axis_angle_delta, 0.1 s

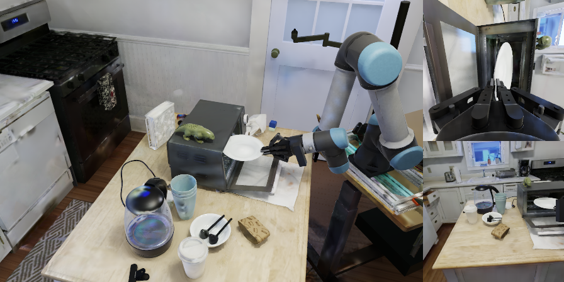R 484 -100 139, 70 -59 -41, 30 -27 91, 4. Camera 1084 805 951, -31 -75 -58, -92 38 0

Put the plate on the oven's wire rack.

position: 2.0 -1.7 -0.4; rotation: -0.75 0.64 0.18 0.2; gripper: 0.0
